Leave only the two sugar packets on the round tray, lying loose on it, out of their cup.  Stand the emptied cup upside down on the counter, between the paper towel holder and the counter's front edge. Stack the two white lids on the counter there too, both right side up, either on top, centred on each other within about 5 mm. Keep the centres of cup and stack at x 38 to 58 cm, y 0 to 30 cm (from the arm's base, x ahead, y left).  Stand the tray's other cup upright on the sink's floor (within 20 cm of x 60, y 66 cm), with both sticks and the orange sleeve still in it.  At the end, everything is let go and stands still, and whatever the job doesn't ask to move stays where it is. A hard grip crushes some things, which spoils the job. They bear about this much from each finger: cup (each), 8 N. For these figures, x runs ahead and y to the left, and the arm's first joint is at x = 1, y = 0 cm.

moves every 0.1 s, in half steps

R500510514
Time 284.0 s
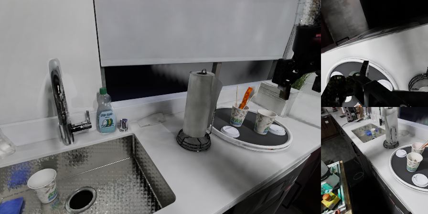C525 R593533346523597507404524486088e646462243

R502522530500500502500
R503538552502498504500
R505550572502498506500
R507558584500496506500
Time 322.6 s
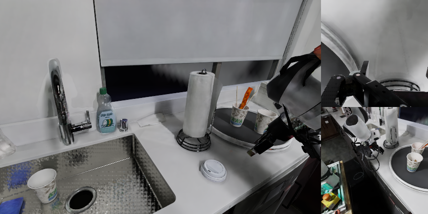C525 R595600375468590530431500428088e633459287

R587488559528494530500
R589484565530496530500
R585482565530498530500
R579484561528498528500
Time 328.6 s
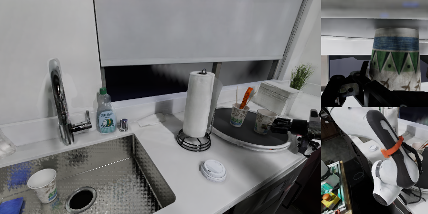C525 R637597430429525565432499426088e646482330

R498520514
R504518510
R506516508
R506516508
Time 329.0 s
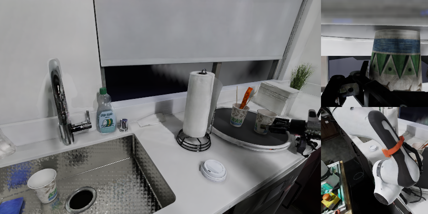C525 R636598431428526565433500426088e646483330

R506516508
R504514506
R502510504
R500506502
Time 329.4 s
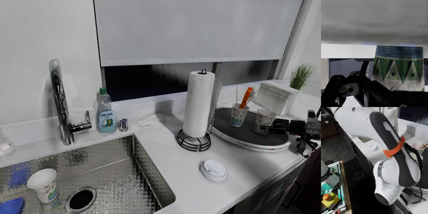C525 R637599432429527565432500426088e646483331

hold
hold
hold
hold
R498498500500500500484
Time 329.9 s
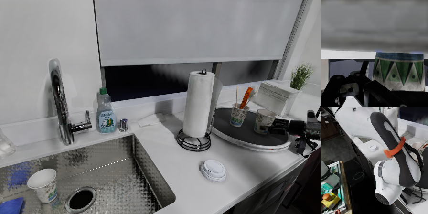C525 R637600432429527565432500426086e646484331

R498496500500500500484
R498496500500500500487
R500496500
R500496500
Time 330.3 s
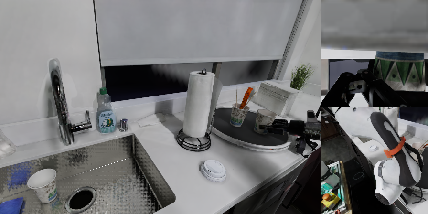C525 R637600432429528565432500426072e646484331

R500496498
R500480498
R500466498
R496452496500492500500e490478478
R492442492498486500500e492476476
R484440484498470500500
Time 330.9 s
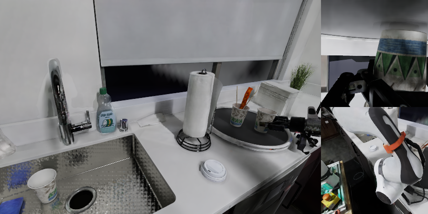C525 R637595433428528564434501425072e645482330

R478440478498458502500
R480446478498454502500
R486456478496458502500
R492474482496470502500
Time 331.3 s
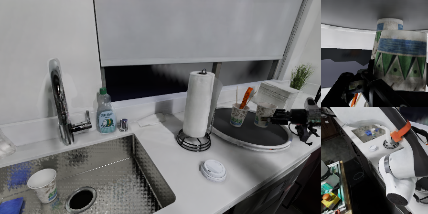C525 R633587432418528549449502414072e645481329

R498488484496480502500
R502500484496486504500
R504504482496490504500
R504506484496492504500
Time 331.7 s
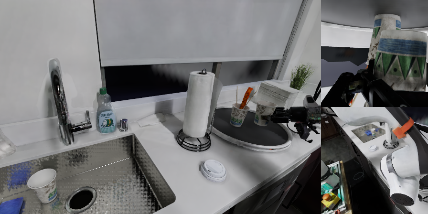C525 R633586432416528546452502412072e646481329

R506504484496492504500
R506502488498494502500
R504500494
hold
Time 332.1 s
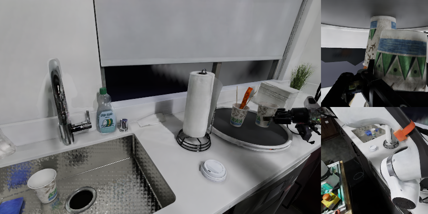C525 R634587430414528544455500411072e646482330

hold
hold
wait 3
R498500500478506510500
R498500500458512521500
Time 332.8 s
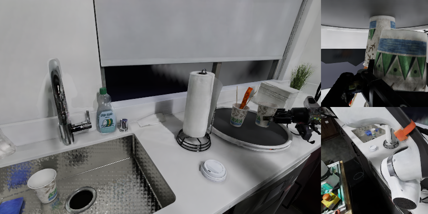C525 R633586430414528543455497411072e646482330

R498500500428522535500
R498500500409530545500
R498500500391536555500
R498500500379538562500
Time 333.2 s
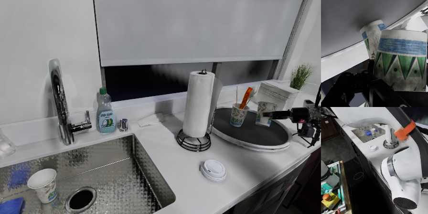C525 R633586430414528543449453428072e646482330

R498500500373542564500
R498500500369542566500
R500500500371542566500
R500500502373542564500
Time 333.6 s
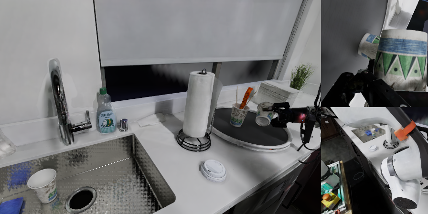C525 R633587429414528542466406494072e646482330

R500500502381540560500
R500500502391536555500
R500500502401532549500
R502500502409530545500e520498496
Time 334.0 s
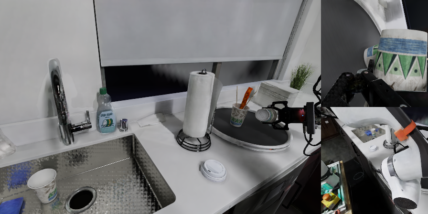C525 R633586429414528542493411545072e647482330

R502502502417528541500e520496496
R504502502422526537500
R504502504430526533500
R502500504434524531500
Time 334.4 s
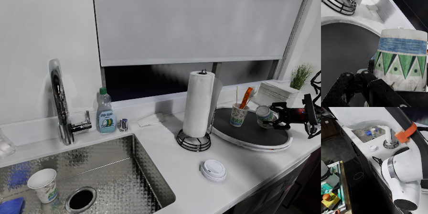C525 R633586429413527541519441578072e649482330

R500502504440522527500
R500502504446520525500
R502502504462514514500
R502500504478510508500
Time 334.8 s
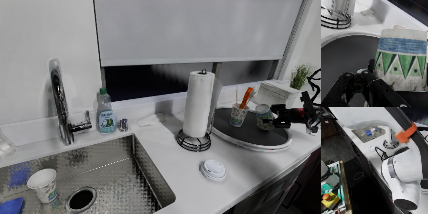C525 R633586429413526541530463588072e649482330

R504502504488506502500
R502502504494506500500
R502502504496504500500
R502502504
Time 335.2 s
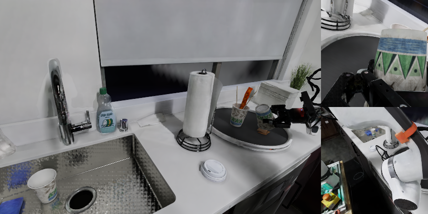C525 R633587429413527542532467589072e649482330

hold
hold
R500496500
R500494498
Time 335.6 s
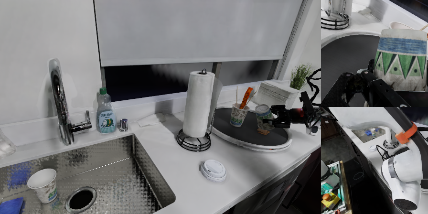C525 R633587430414527542533468589072e649482330

R498494498
R500494498
R500496496
R500500496
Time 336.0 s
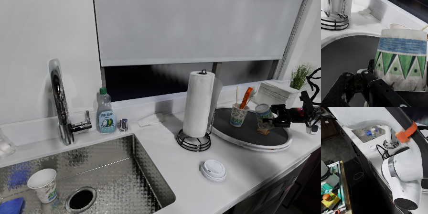C525 R633586430414527542533467589072e649482329

R500502496
R500502496
R500502496
R492488486
R486474478
R471462460500500502500
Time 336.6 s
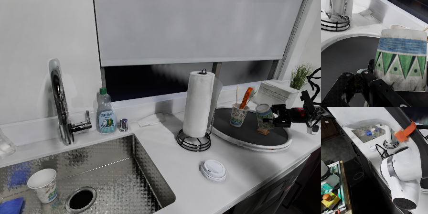C525 R633585429413527542533468589072e649481328

R459454447498500504500
R447466431496498510500
R439480421494498514500
R437494417494498516500
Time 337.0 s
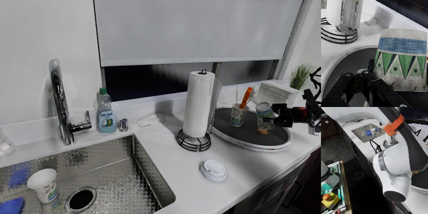C525 R626581420412524540533471590072e648476322

R437500415496496518500
R439500417498496520500
R441498421500498522500
R441496423500498522500
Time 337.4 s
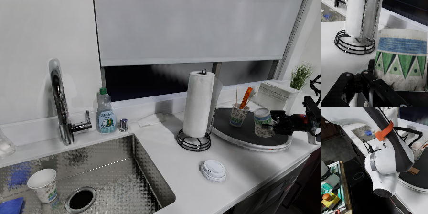C525 R617583407409519536532479592072e648473320

R441494427502500522500
R443492431502502522500
R443492433502502522500
R443492435502502522500
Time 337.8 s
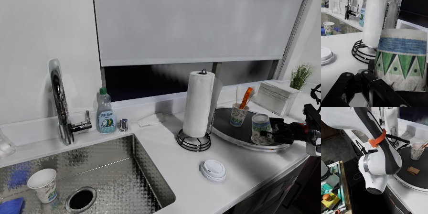C525 R608585394406511532531486594072e647473319

R445492435502504522500
R445494437502504522500
R445494437502504522500
R445496439502504522500
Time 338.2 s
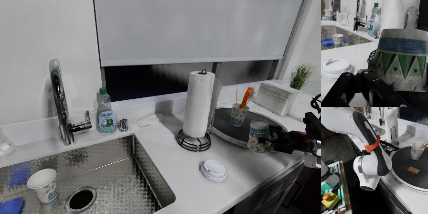C525 R599585382405503530529492595072e646473319

R445498439502504522500
R447502441502504522500
R447506441502506522500
R449514443502506522500
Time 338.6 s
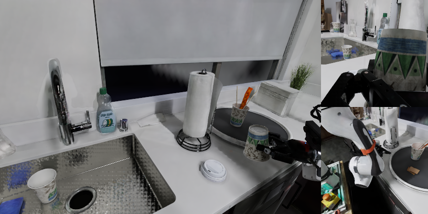C525 R590585370404495528528497596072e645474321

R451518449500506522500
R466518468502506516500
R478530484502508512500
R486538496504508510500
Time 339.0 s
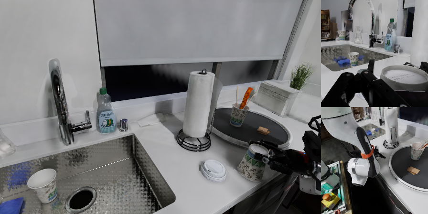C525 R584587362404489526526501596072e644477325

R490540502504508510500
R490542506504508508500e501556556
R494536514506508506500e501548548
R498532520506510506500
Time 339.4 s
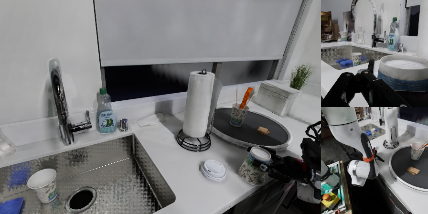C525 R582591359404487526526502597072e644482329

R504528526506510506500
R506528528506510504500
R506528528506510504500
R506530526508510504500
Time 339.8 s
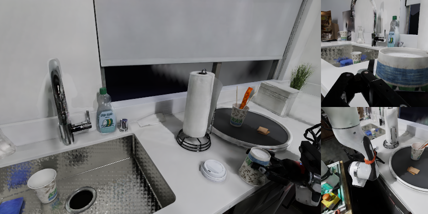C525 R582594359404487526526503597072e644484332

R506528526508510504500
R506524526506510504500
R506518526506510504500
R506512526506510504500
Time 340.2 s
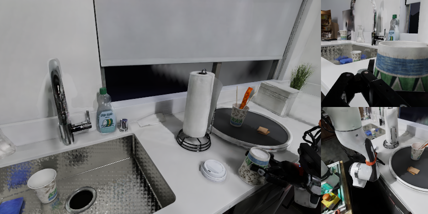C525 R582596359404487526526502597072e644486334

R506510524506510504500
R506508524506510504500
R506508524506510504500
R504510520506508504500
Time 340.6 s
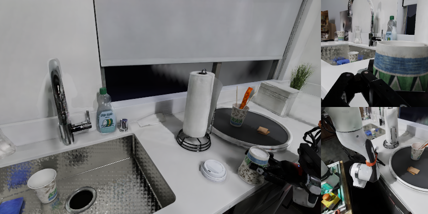C525 R582596361405485528528501596072e644487335

R504510512504504502500
R502508506
R502504504
hold
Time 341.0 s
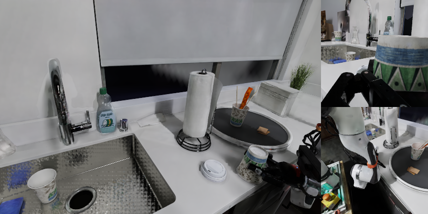C525 R583598362406484530530500595072e644490337

R500496500
R500494500
R500494498
R500494498
R500494498
R500494498
R500494498
R500494498
R500494498500500500516
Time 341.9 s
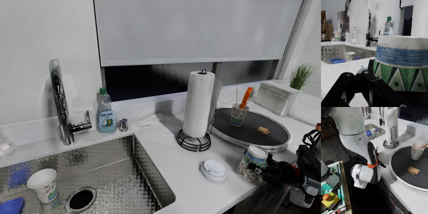C525 R583598363406484529530500595072e644490337

R500496496498500500516
R500496496498500500513
R500498496498500500505
R514492494
